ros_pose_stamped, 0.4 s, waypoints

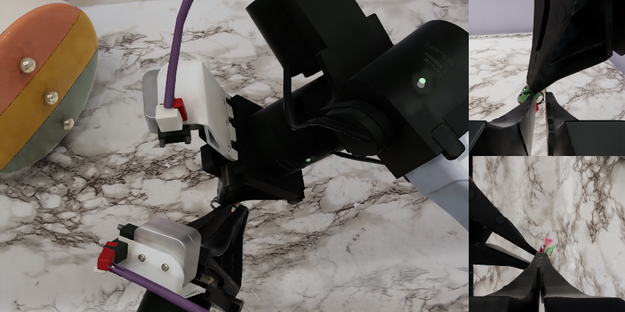R 310 2 264, -6 74 -66, 100 1 -8, 2. L 293 -1 243, 89 -46 3, -46 -86 24, 12. Camera 142 0 754, 38 -2 -92, -10 -99 -2
right_pose: {position: {x: 0.3100, y: 0.0022, z: 0.2639}, orientation: {x: -0.655, y: -0.635, z: -0.260, w: 0.316}}
right_gripper: {position: 0.0017}
left_pose: {position: {x: 0.2925, y: -0.0011, z: 0.2426}, orientation: {x: 0.692, y: -0.082, z: 0.670, w: 0.255}}
left_gripper: {position: 0.0122}

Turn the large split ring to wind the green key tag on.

right_gripper: {position: 0.0000}
left_pose: {position: {x: 0.2931, y: 0.0019, z: 0.2424}, orientation: {x: 0.691, y: -0.079, z: 0.675, w: 0.244}}
left_gripper: {position: 0.0117}
